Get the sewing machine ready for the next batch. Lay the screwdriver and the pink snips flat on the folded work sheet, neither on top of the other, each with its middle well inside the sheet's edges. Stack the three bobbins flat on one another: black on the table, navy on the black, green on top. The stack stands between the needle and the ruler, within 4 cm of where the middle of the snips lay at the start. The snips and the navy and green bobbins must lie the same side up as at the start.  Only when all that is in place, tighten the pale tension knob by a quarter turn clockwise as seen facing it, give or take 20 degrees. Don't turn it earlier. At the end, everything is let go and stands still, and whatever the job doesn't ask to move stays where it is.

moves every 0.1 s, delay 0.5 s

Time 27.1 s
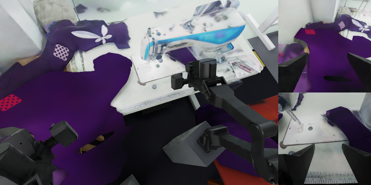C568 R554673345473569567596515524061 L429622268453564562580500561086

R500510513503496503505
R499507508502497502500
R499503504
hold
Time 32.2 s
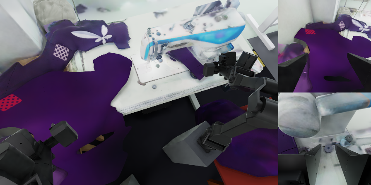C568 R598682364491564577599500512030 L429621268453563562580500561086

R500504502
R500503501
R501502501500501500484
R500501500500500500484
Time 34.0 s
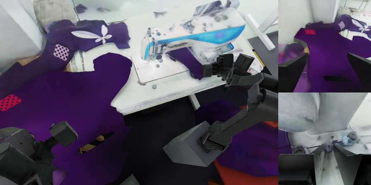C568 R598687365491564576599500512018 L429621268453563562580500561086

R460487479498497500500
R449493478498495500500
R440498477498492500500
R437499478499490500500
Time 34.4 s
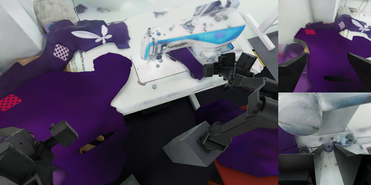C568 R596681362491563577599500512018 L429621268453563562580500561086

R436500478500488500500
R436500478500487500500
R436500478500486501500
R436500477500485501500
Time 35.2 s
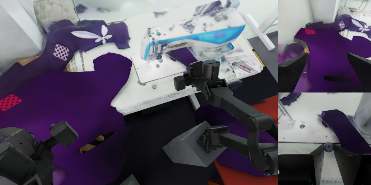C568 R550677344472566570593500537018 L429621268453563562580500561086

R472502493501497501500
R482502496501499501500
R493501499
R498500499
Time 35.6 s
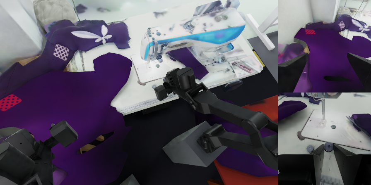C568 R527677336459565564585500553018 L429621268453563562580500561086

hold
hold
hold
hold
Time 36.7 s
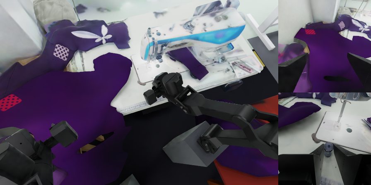C568 R519678334457563564583500556018 L429621268453563562580500561086

R500503500
R500501500500500500514
R501502500500500500514
R501501500500500500508
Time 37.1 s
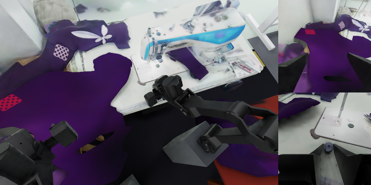C568 R519684333457563564583500556018 L429621268453563562580500561086

hold
hold
hold
hold
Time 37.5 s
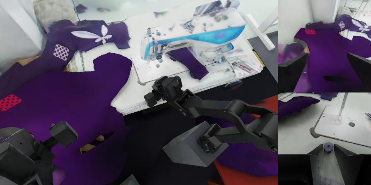C568 R519684333456563564583500556029 L429621268453563562580500561086

hold
hold
hold
hold
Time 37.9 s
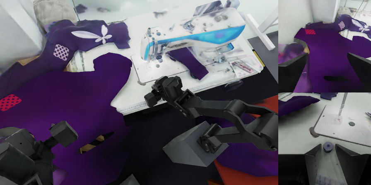C568 R520685333457563564583500556030 L429621268453563562580500561086

hold
R500497499
R501495498
R510489496497503500500
R517485494495505500500
R534485497490513502508
R548487500486519503508
R560492507482527506500
R565496510481532507500
R568499513480536509507
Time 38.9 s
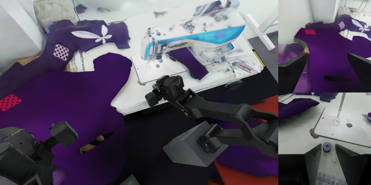C568 R522681332458564564584501554030 L429621268453563562580500561086

R567499513481538510508
R567499514482538512500
R567499514483539513500
R567499514485539515506
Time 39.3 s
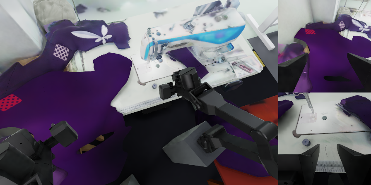C568 R545676334476577559597517517038 L429621268453563562580500561086

R565498514486538516506
R566498513487536517500
R565497514488535517500
R564498513488533518507
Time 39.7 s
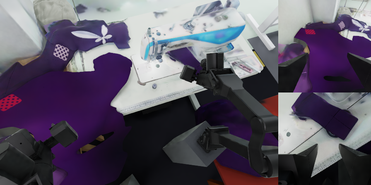C568 R569675340491587548590528466046 L429621268453563562580500561086

R563498514489532518507
R548499517489526518500
R533501520489522519500
R508503526489515519508
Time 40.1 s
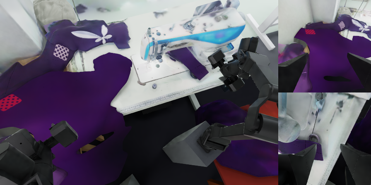C568 R595674346493594534552533421052 L429621268453563562580500561086

R493504529489511518508
R483505529489507516500
R482505527489506514500
R486504519491504510500
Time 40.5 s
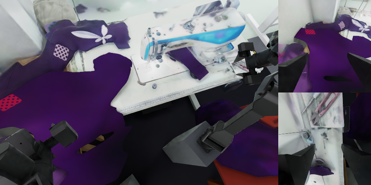C568 R619674354479595523504524403058 L429621268453563562580500561086

R490502513494503507500
R496502505497502503500
R499501501
hold
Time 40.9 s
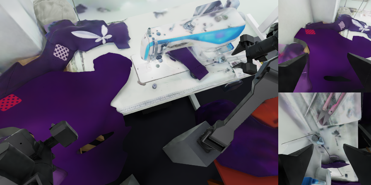C568 R616676365463592513489510401066 L429621268453563562580500561086

hold
hold
hold
R499503499
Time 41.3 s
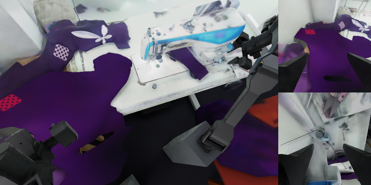C568 R612677369456589508485502401065 L429621268453563562580500561086

R498504498498500501500
R496508497497500502500
R494512495496500503500
R493515493495500503500
R494515495496500503500
R496512497497500502500
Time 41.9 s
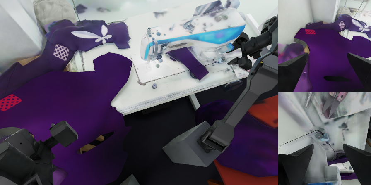C568 R612678369456589508484501401065 L429621268453563562580500561086

R498509499
R501505500500500499500
R503504501500501498500
R507503501499502496500
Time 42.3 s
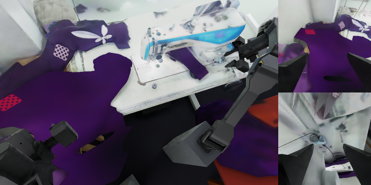C568 R610682367453588503485495401065 L429621268453563562580500561086

R511502501498502494500
R512502501498502494500
R510502500499502495500
R506501500499502498500
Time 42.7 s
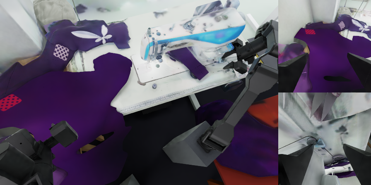C568 R610684366452588503484494401065 L429621268453563562580500561086

R504499499
R502496501
R501494502501500499500
R501493508504500499486
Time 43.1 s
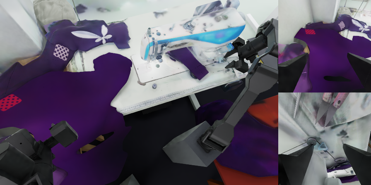C568 R613684367458591503482494402065 L429621268453563562580500561086

R501493513506500499486
R503495517507500499478
R503498518507499499485
R502500514505499499490
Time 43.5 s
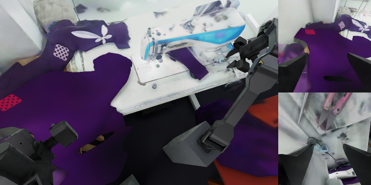C568 R615683367460592502480494402065 L429621268453563562580500561086

R501501509504500499510
R500500504
hold
hold
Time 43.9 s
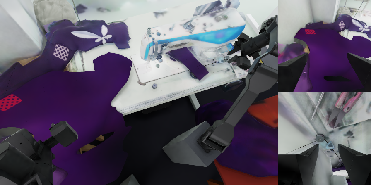C568 R616681372462592510480502402032 L429621268453563562580500561086

hold
hold
hold
R501502501500500501500
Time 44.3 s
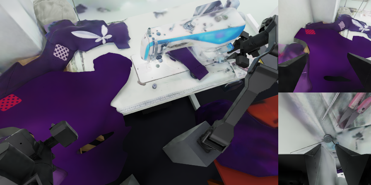C568 R616682376463592514480507402031 L429621268453563562580500561086

R502503501500500502500
R501507501500499503500
R501509500
R499509501
R498508501
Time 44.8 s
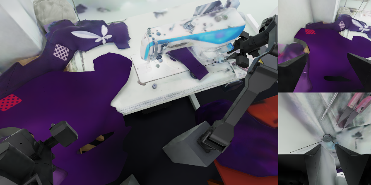C568 R616682376463592514480507402031 L429621268453563562580500561086

R498506501
R499503501
R500501500501500501483
R500501500501500501483
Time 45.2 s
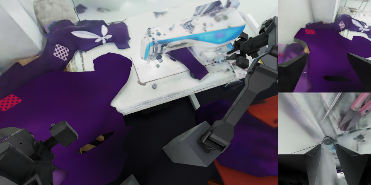C568 R617684376460591514480506402031 L429621268453563562580500561086

R499501500500500500495
hold
hold
hold
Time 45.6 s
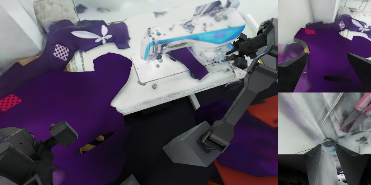C568 R616686376460590514480506402020 L429621268453563562580500561086

hold
hold
hold
hold
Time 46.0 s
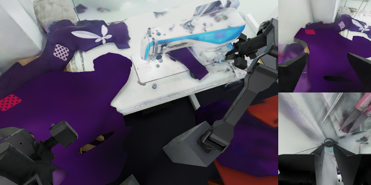C568 R616686376460590514480507402018 L429621268453563562580500561086

R501498500
R502497499
R505490497501501499500
R508485496501502499500
R515483488501508498500
R520484480500514497500
R521489470498521497500
R521492465497525497500
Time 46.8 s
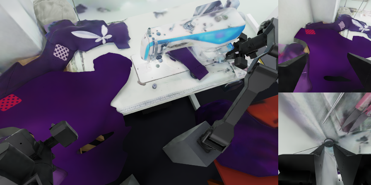C568 R616685376460590515480507402018 L429621268453563562580500561086

R503496467496523497500
R486497471496519497500
R462498477497513498500
R448499480498509498500
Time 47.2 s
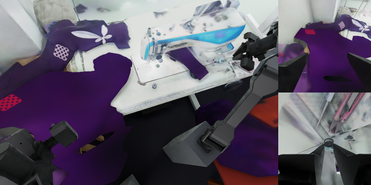C568 R622679370465591520467508406018 L429621268453563562580500561086

R440499482499505498500
R438499482500503498500
R439499482
R439499483
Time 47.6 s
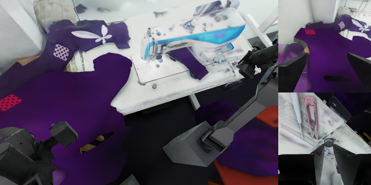C568 R619676356476594524439505421018 L429621268453563562580500561086

R438499482500499499500
R438499482501498499500
R438498482502496500500
R438498482502495500500
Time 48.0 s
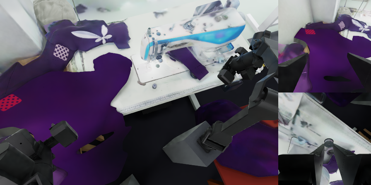C568 R594676349480595524436506423018 L429621268453563562580500561086

R437498482502493501500
R437498483503493502500
R439498484503494503500
R441498484502495504500
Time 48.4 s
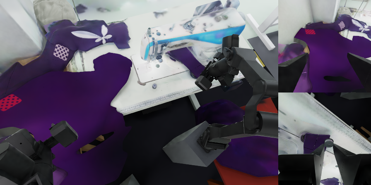C568 R569675342481595524438507422018 L429621268453563562580500561086

R447498492502499505500
R452499499502503505500
R462500506502506505500
R469501510501508505500
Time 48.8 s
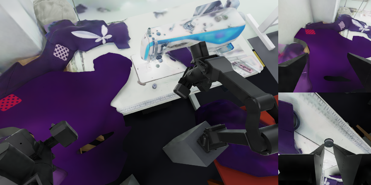C568 R543674335476594525447509416018 L429621268453563562580500561086

R480500509501507504500
R487500506501505503500
R494500502500503501500
R498500502
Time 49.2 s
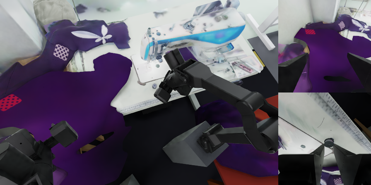C568 R524674333471591528444508418018 L429621268453563562580500561086

hold
hold
hold
hold
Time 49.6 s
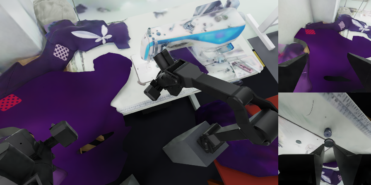C568 R518674335470590531438506422018 L429621268453563562580500561086

R500503501
R500506501
R500511501
R501515501
R500513501
R500510501
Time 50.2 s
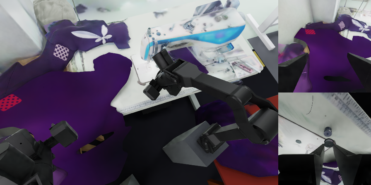C568 R518675336470590531438506422018 L429621268453563562580500561086

R500505500
R501504499
R500501500500501500515
R500501500500501500515
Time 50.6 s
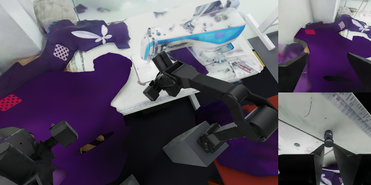C568 R518680336470590531437506422018 L429622268453564562580500561086

R500500500500500500508
hold
hold
hold
